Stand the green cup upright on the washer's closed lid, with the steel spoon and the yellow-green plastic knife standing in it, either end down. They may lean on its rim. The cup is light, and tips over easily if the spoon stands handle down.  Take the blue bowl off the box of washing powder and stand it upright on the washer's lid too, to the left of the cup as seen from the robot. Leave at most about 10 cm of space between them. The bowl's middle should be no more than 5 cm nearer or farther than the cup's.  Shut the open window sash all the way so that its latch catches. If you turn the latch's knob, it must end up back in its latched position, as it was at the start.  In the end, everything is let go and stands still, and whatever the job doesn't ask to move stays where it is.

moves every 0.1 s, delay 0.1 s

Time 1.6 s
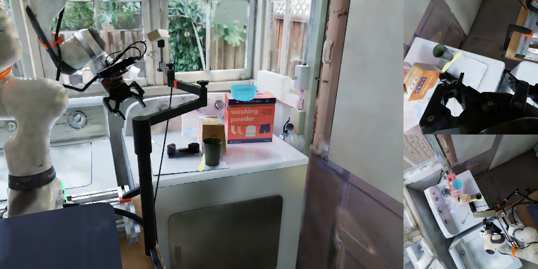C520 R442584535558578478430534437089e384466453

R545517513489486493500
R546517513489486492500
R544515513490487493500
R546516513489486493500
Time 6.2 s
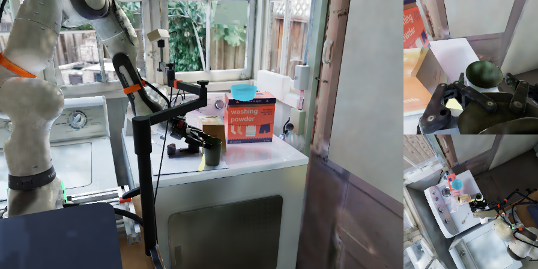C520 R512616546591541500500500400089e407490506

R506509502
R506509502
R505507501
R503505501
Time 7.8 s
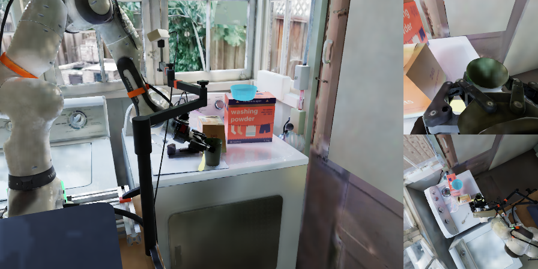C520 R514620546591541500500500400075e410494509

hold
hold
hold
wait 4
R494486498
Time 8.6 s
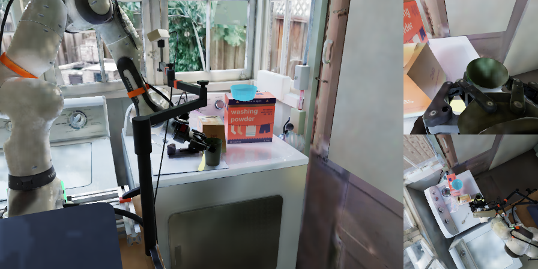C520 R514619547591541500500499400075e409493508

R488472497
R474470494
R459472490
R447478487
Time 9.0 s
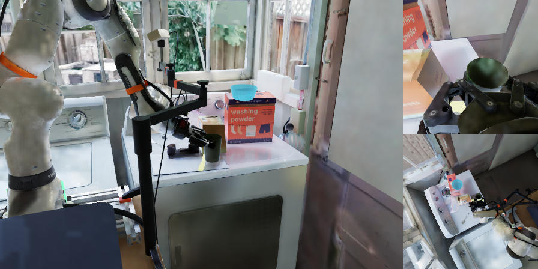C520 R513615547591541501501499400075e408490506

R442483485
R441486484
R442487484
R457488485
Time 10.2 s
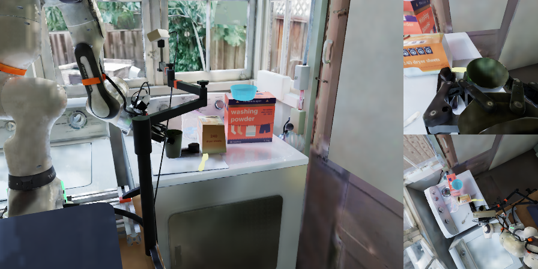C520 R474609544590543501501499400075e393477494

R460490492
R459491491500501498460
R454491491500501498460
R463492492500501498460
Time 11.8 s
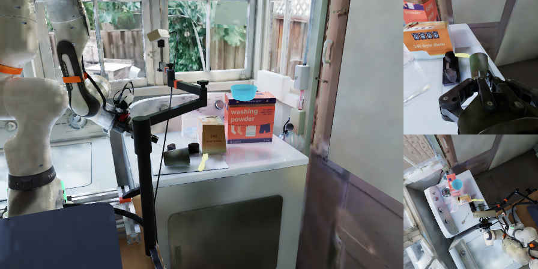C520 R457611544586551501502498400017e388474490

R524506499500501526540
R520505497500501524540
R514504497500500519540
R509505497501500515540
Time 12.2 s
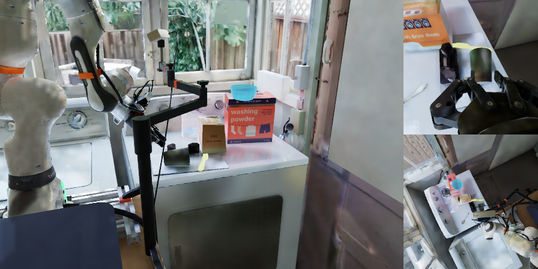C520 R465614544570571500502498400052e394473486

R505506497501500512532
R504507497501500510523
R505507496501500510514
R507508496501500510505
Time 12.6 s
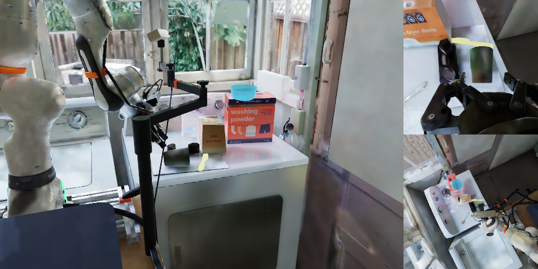C520 R466616544561579501503499400086e396473484

R508509496501501509500
R507508497500501506500
R504507498500501504500
R502506499
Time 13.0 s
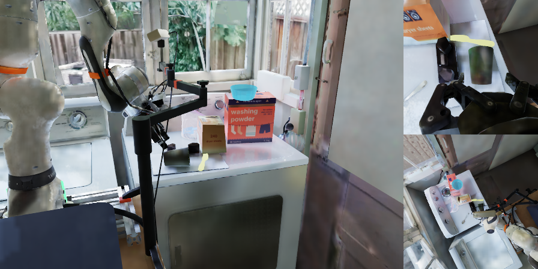C520 R468617543555583502503501400089e398473484

R501505499
R502504498
R502504498
R502504498
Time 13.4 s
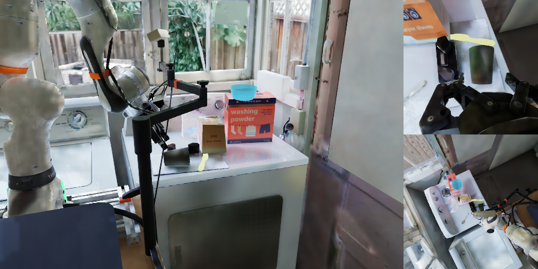C520 R468617543554584502503501400089e399473484

R501503499
hold
hold
hold
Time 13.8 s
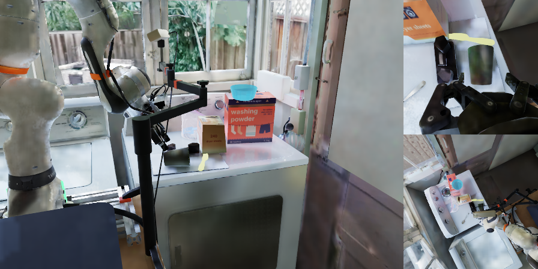C520 R468618543554584502503500400089e399474485

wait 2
R504512499
R507522499
R508525500
R509528500
R509526502
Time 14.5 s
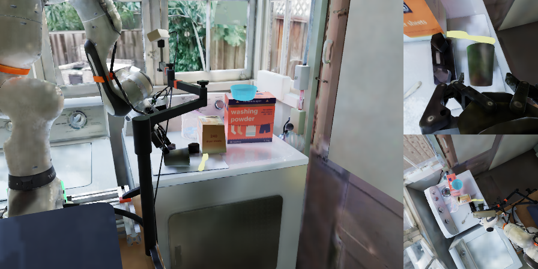C520 R469623542553585501503500400089e401476489

R509523503
R508519503
R507515503
R506512502
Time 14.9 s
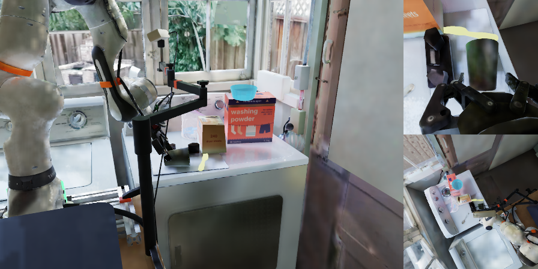C520 R471629542553585501503499400089e403480495

R505511502
R505510502
R505510501
R504508501
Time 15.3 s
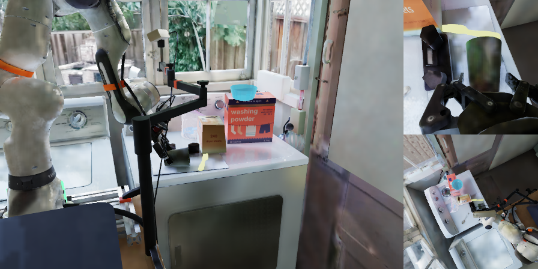C520 R472632542553585501503499400089e405482497

R503505501
R502503502
R501501502
hold
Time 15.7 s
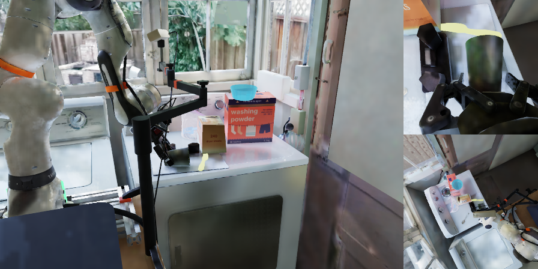C520 R473634542553585501503499400089e406484499

R501500501501500499460
R501500501501500499460
R500500501500500499460
R500500500500500500460
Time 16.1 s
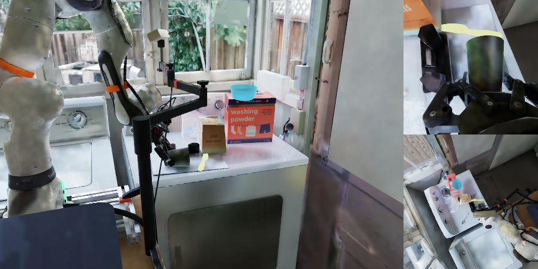C520 R473634543553585501503500400072e406484499

R500500500500500500460
R500500500500500500460
R500500500500500500460
hold
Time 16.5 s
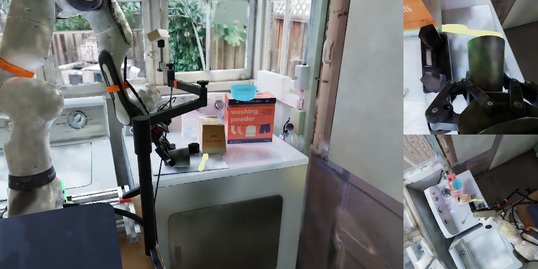C520 R473634543554584502503500400066e406483499

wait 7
R498486500
R497472500
R483469498
R467468494499499500490
R457472489
R449478487497498499490
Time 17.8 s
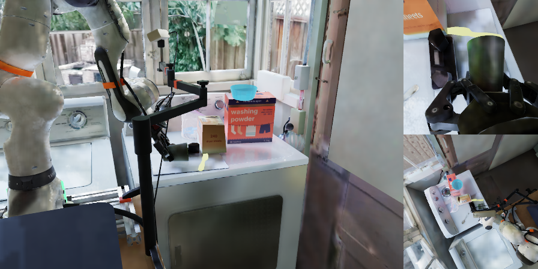C520 R470629545553585503504502400066e403480495

R446482487497498499490
R445484487497498499490
R458487488
R458487490
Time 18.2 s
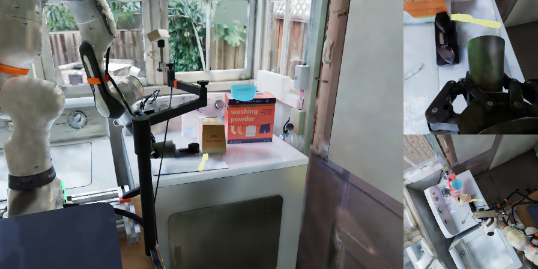C520 R456626544552585504507500400066e398476489

R457488492499500499490
R451489494
R460490494
R459490496499500498490
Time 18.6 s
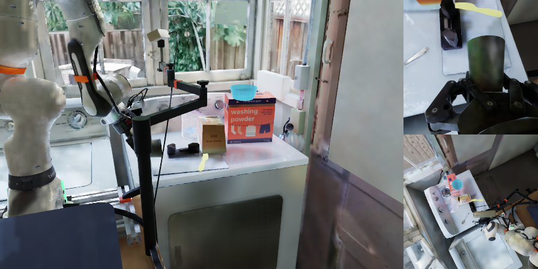C520 R444625545552585505509500400066e394473486

R459490497499499498490
R454491499499499498490
R463491497
R462492498499499498490
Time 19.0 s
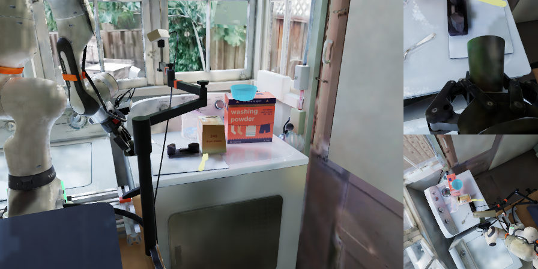C520 R432625547552585507512500401066e390472485

R460492499500499498490
R456492501500498498490
R464492499
R463493498
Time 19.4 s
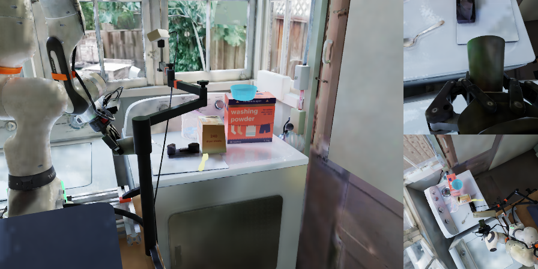C520 R420625550552585509516501401066e386472485

R461493498499499498490
R456493499
R465493497499499498490
R464493498499499497490
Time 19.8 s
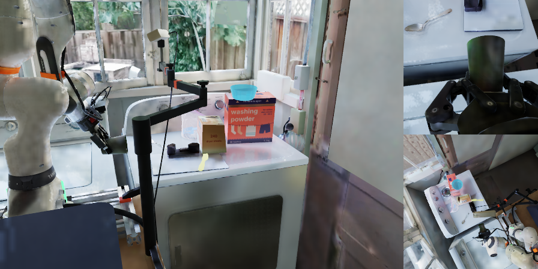C520 R408625552551585511519501402066e383472485

R463494499499499497490
R458494500499499498490
R466494499
R465496499499499498490
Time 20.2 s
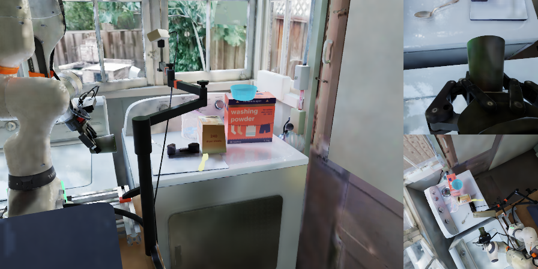C520 R396624553551585512522501402066e379472485

R464498499499499497490
R460499499499499497490
R466500498
R474509497
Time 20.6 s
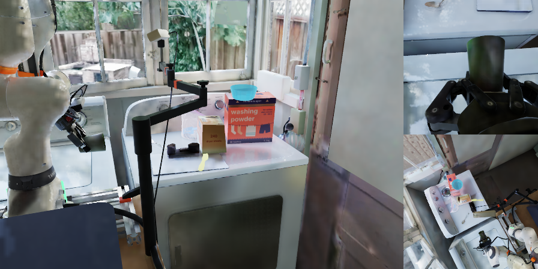C520 R385624555551585515525502403066e376472486

R483515497498501498490
R489519496498501498490
R491519497498500498490
R492517498
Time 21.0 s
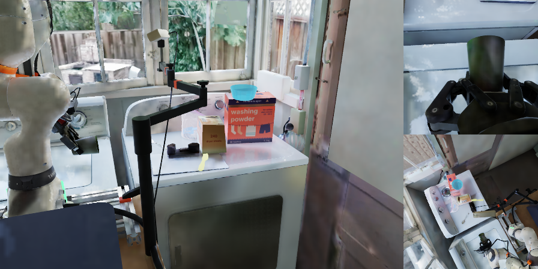C520 R379627555551585515525502403066e374474489

R493513499
R493511499
R494509499
R495506499
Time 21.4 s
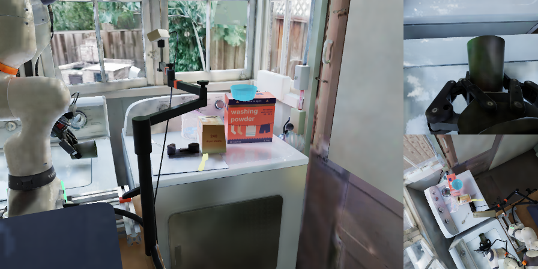C520 R377631555551585514525501403066e373476493

R497505499
R498504499
R499504498
R500504498
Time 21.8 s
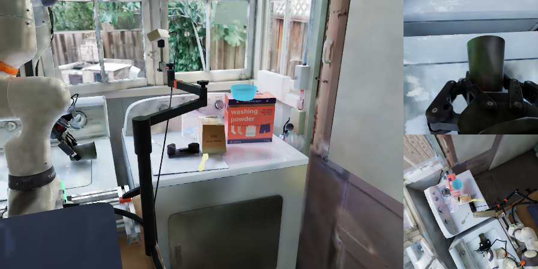C520 R376633555551585514525501403066e372477495

R500503498
R500502498
R499501498
hold
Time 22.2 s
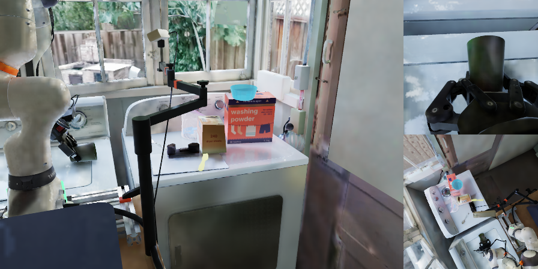C520 R376634555551585514525501403066e372478496

hold
R501499499
R502499499
R503500499
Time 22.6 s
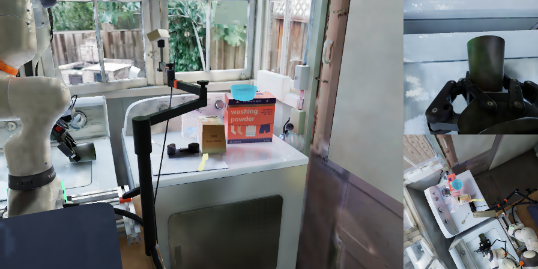C520 R375634555551585514526501403066e371478496

R502500499
R502500499
hold
hold
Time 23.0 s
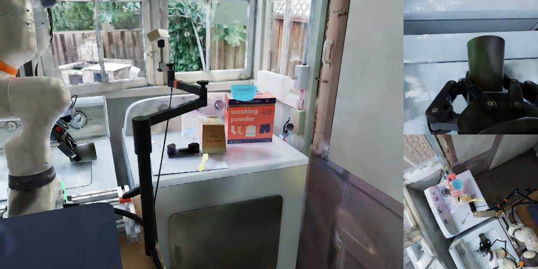C520 R376634555552584514526500403066e371478496

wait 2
R500500500500500500523
R500500500500500500523
R500500500500500500523
R500500500500500500515
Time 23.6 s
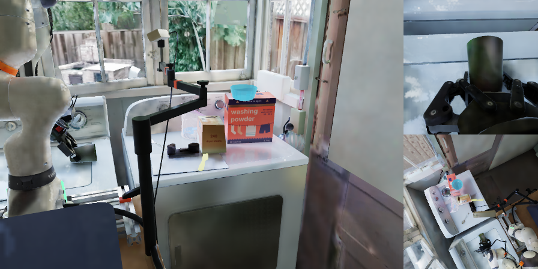C520 R376634554552584514526500403078e371478496

R500499500500500500506
hold
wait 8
R502500500498500508500
R504500501496500516500
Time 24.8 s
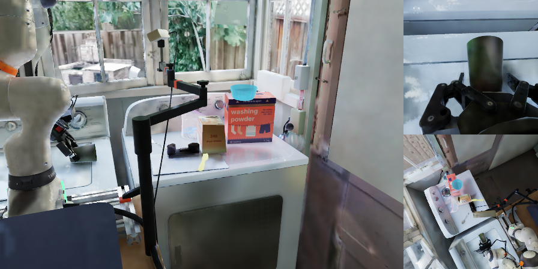C520 R376634554552584514526500403089e372478496

R507499501493500524500
R511497500492500527500
R511495500493499529500
R509494499494499529500
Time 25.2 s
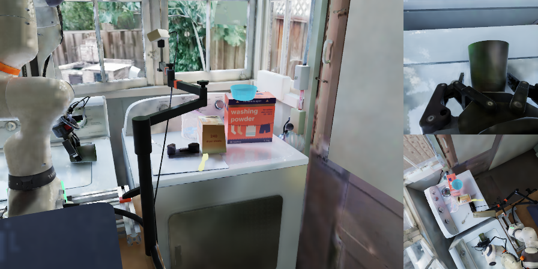C520 R378636556534594507524499403089e377477496

R506494499494498529500
R505494499495498528500
R505494500496498528500
R507495501496498528500
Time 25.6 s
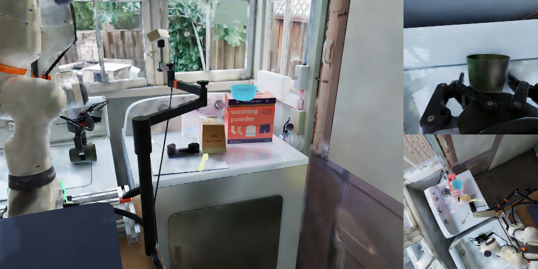C520 R380635556506600499523497403089e387476494

R509496503496498528500
R509498503495498528500
R506499507495498529500
R504500511496499530500
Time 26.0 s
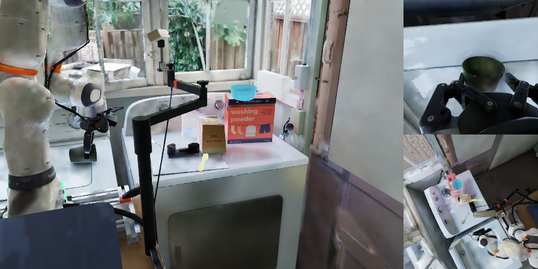C520 R383633554480598492524497403089e398477491

R502500513496499531500
R502500514496500532500
R500500514498500524500
R498501515501500516500
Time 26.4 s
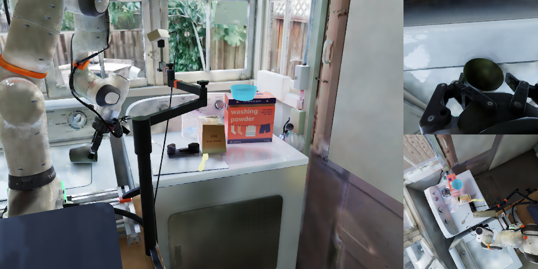C520 R385633553455588485525496403089e411481492

R496500513502500509500
R494498510502500505500
R496496508502500504500
R498496506502500503500
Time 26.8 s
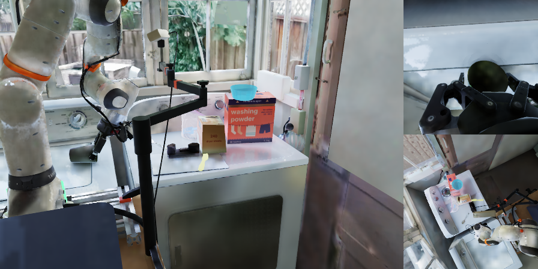C520 R385634555448584485525498403089e418486493

R501497505502500502500
R502498503
hold
hold
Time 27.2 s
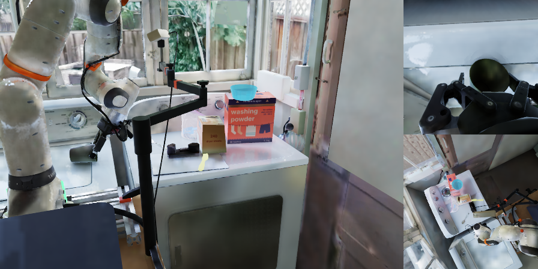C520 R385633557446583486525500403089e418486493

hold
hold
hold
hold
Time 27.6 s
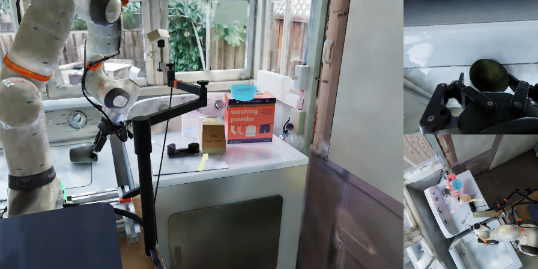C520 R385633557446583486525500403089e418486493

hold
hold
R500501500500500500460
R500501500500500500460
R500501500500500500460
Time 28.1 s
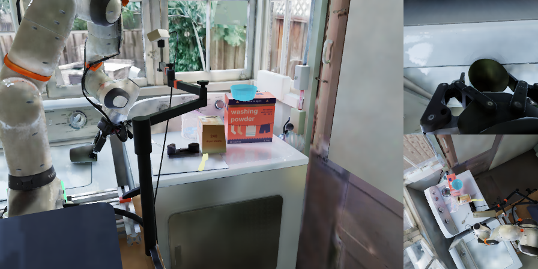C520 R385633557446583486525500403081e418486493

R500501500500500500460
R500501499500500500460
R500501499500500500460
hold
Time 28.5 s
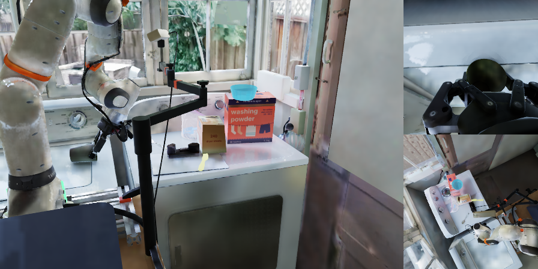C520 R385633557446583486525500403076e418485493

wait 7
R499487500500500496490
R498474500501501492490
R494472502500501484490
R493474501499501476490
R491480500499501470490
R489485499499500467490
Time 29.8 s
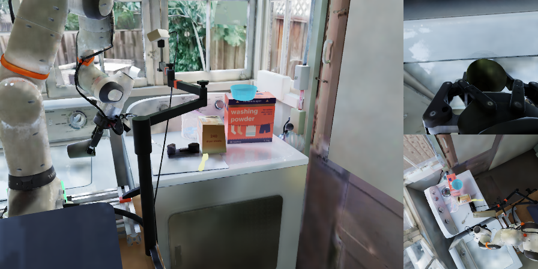C520 R382628559453587486524498403076e411481491

R490485498500501466490
R492485498501502466490
R494482499503502467490
R494480499505502467490
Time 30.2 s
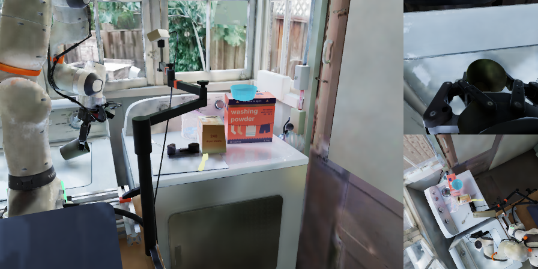C520 R376626559480597483523488403076e397476491

R493477499507502468490
R492475497507502469490
R491473495508503469490
R491471495508503469490
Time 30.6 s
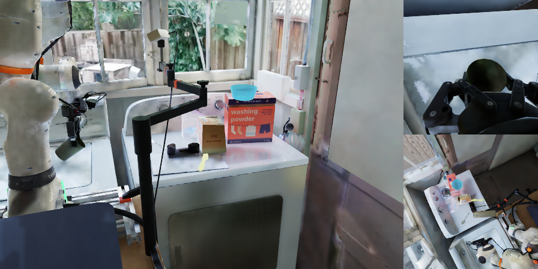C520 R371622558508599486519484403076e386473488

R491470495509503470490
R490470496510502470490
R488471498512502470490
R486472498513501471490
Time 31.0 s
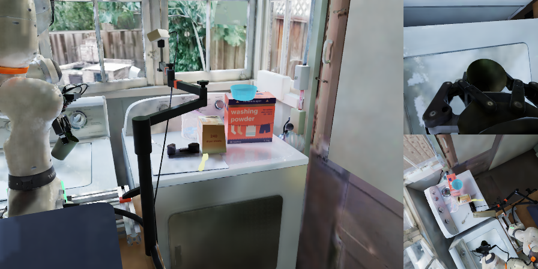C520 R367617553535593489514484402076e379472485

R483474498514501472490
R482477498514501473490
R481482498515501473490
R480487498515501474490
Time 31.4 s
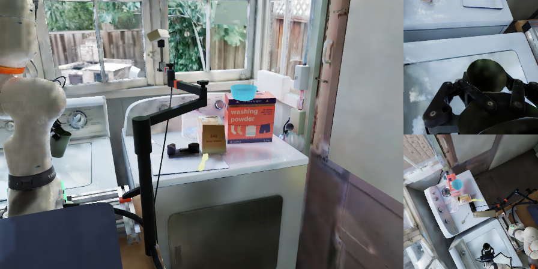C520 R363611549560580497510489401076e373472486

R483501502513501480490
R487511506510501486490
R492517510508501491490
R495517512507502493490
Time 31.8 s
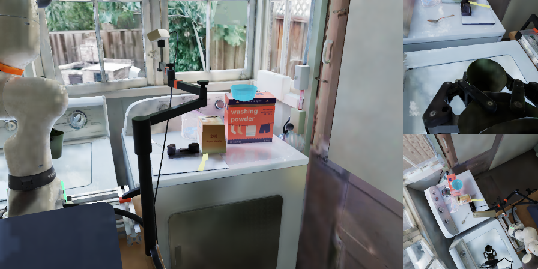C520 R358611546574567503509494401076e369477493

R496514513507501494490
R495510513507501495490
R494507512507500496490
R495503512507500496490
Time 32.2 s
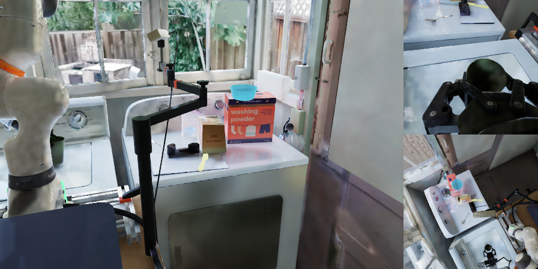C520 R358616546577563502507494400076e369481501

R495501512507499497490
R496500512507499497490
R496500512507499498490
R496500512507499498490
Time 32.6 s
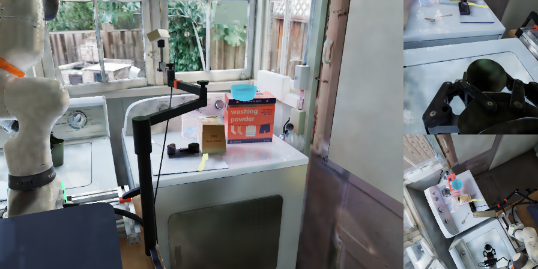C520 R358618546578562502507494400076e368483503

R496500512507499498490
R497500512507499498490
R497500512507499499490
R497500512506499499490
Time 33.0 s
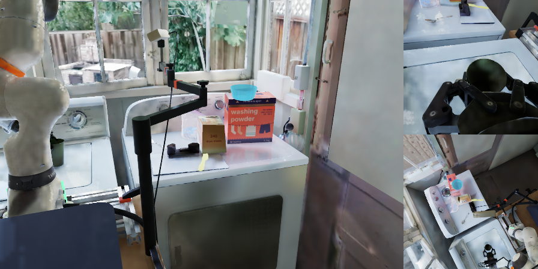C520 R358618546579561502507495400076e368484504

R496500511506499499490
R496500511506499499490
R496499509505500499490
R497499506504500500490
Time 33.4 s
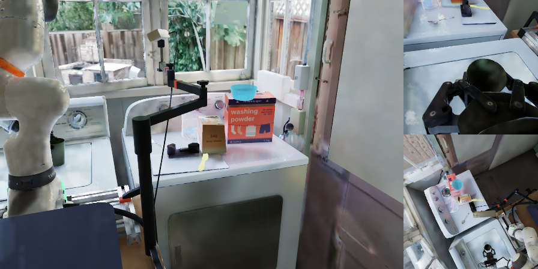C520 R358618547579561505508498400076e367484504

R498499503
R499499501
hold
hold
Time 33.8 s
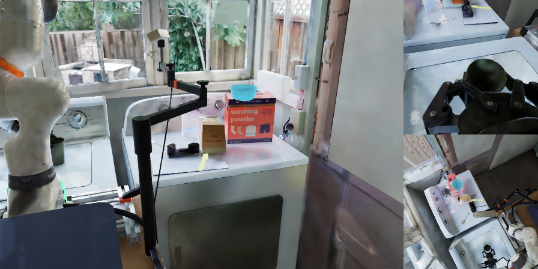C520 R357618549579561506508500400076e367485505

hold
R500499500500500500514
R500499500500500500513
R500499500500500500513
